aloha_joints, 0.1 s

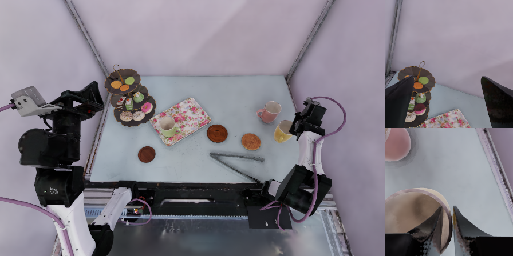R joints -27 70 51 -28 -3 -3, 289 -450 144, 63 -28 -72, -40 -91 0, 9. L joints -1 42 92 -35 -10 -19, 178 326 553, 95 16 26, 5 -93 37, 83. Camera -176 9 951, 51 2 -86, 1 -100 -2
[-0.013, 0.734, 1.598, -0.606, -0.166, -0.325, 1.00, -0.467, 1.215, 0.888, -0.488, -0.047, -0.047, 0.11]

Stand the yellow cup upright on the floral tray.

[-0.013, 0.741, 1.590, -0.616, -0.183, -0.321, 1.00, -0.361, 1.207, 0.962, -0.534, 0.009, 0.014, 0.00]
